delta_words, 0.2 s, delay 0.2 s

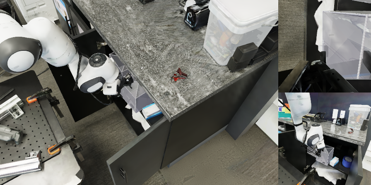R -69 1063 714, 27 94 20, 75 -34 58, 58. Camera 808, 0 83 55, 100 0 0

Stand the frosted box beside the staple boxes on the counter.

R left 5 down 1 near 5 tipnear 1 cw 1 tipleft 2 close 28
